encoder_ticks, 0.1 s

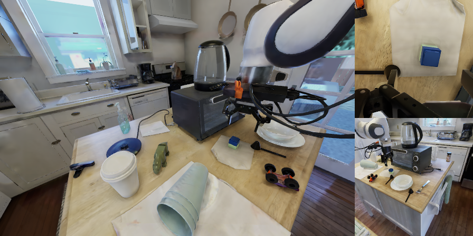R joints -9 10 9 -134 -1 143 78, 516 4 101, -1 1 -100, 97 22 0, 88. Camera 381 411 351, 71 -53 -47, -63 -77 -7
1944,2167,2151,527,2034,3680,2940,88

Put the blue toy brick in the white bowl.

1946,2172,2150,536,2023,3679,2955,88
